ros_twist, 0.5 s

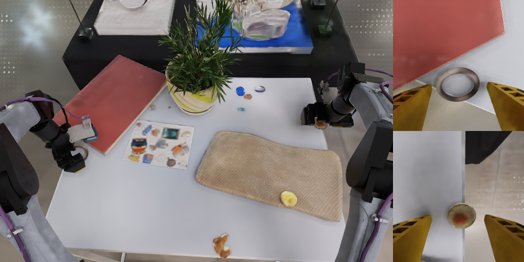R 520 -360 11, 21 3 -98, 0 -100 -4, 84. L 375 427 15, 2 -7 -100, -82 -57 2, 93. Camera 47 -6 728, 51 6 -86, 6 -100 -4

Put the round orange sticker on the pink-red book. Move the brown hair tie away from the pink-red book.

right_twist: {linear: {x: -0.001, y: 0.000, z: 0.003}, angular: {x: 0.01, y: 0.00, z: 0.00}}
right_gripper: {position: 0.044}
left_twist: {linear: {x: 0.001, y: 0.000, z: 0.000}, angular: {x: 0.00, y: 0.00, z: 0.00}}
left_gripper: {position: 0.062}
